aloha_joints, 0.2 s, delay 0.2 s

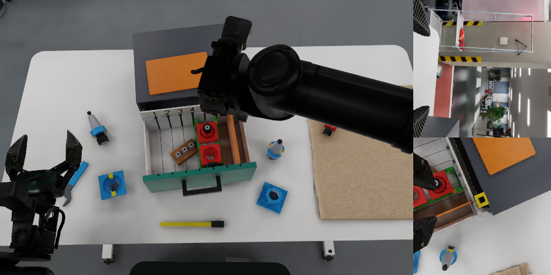R joints -91 -24 96 -87 -162 8 -80, 513 -41 181, 20 -8 -98, -28 -96 2, 41. L joints 23 20 8 -112 23 -3 6, 490 366 173, 100 9 -4, 9 -99 4, 95. Camera 174 -3 850, 39 1 -92, 0 -100 -1
[0.399, 0.353, 0.145, -1.962, 0.409, -0.048, 0.102, 1.00, -1.580, -0.411, 1.682, -1.522, -2.825, 0.131, -1.403, 0.43]

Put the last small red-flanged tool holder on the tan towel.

[0.399, 0.353, 0.145, -1.962, 0.409, -0.048, 0.102, 1.00, -1.558, -0.327, 1.677, -1.362, -2.876, 0.244, -1.372, 0.42]
